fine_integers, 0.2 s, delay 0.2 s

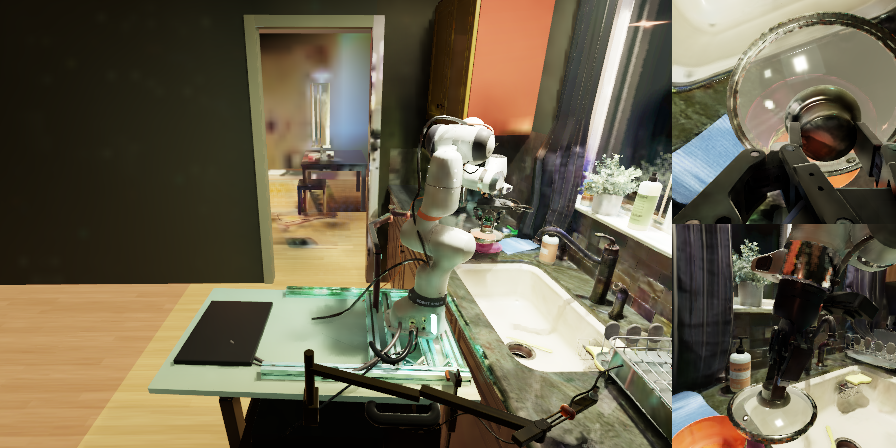R 340 465 160, 9 19 -98, -95 30 -2, 43. Camera -285 -1168 781, -4 93 -36, 100 5 0
34036,46507,16030,-17463,23841,1532,4280

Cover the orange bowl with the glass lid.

36847,56774,16543,-21058,21147,2314,334
